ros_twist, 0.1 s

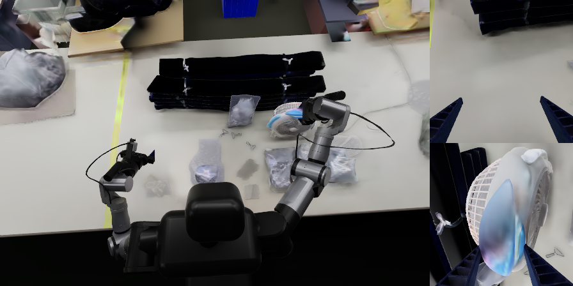R 555 -495 283, 45 -4 -89, -89 8 -46, 56. L 441 325 206, 79 -20 -58, -27 -96 -2, 103. Camera 20 -28 1292, 37 -2 -93, -6 -100 -1

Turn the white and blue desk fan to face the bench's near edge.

right_twist: {linear: {x: 0.001, y: -0.008, z: -0.010}, angular: {x: -0.04, y: -0.07, z: 0.39}}
right_gripper: {position: 0.035}
left_twist: {linear: {x: 0.000, y: 0.000, z: 0.000}, angular: {x: 0.00, y: 0.00, z: 0.00}}
left_gripper: {position: 0.103}
